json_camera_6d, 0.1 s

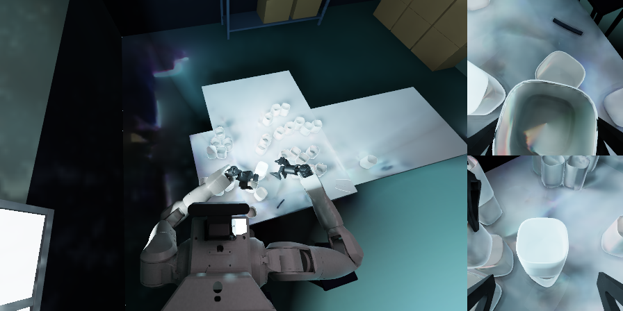R 264 79 1209, -74 -7 67, 43 -81 40, 89. L 123 185 1215, 64 44 63, -19 88 -43, 74. Camera 1348, 1 -43 -90
{"right": {"position": [0.264, 0.079, 1.209], "rotation": [-0.517, -0.585, -0.625, 0.434, -0.808, 0.398], "gripper": 0.089}, "left": {"position": [0.123, 0.185, 1.215], "rotation": [0.742, -0.155, -0.652, -0.190, 0.884, -0.427], "gripper": 0.074}}

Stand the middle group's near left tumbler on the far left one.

{"right": {"position": [0.264, 0.079, 1.210], "rotation": [-0.517, -0.585, -0.625, 0.434, -0.808, 0.398], "gripper": 0.090}, "left": {"position": [0.125, 0.177, 1.221], "rotation": [0.737, -0.154, -0.658, -0.197, 0.883, -0.426], "gripper": 0.066}}
